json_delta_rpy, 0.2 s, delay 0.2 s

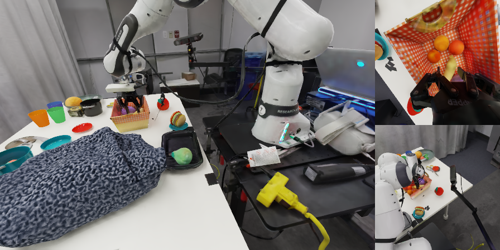R 554 -404 56, -2 0 -100, 96 -28 -2, 58. Camera 412 474 418, -16 -86 -48, -98 20 -3

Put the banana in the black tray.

{"arm": {"position": {"x": -0.1, "y": 0.0, "z": -5.8}, "grip": 0.65}}
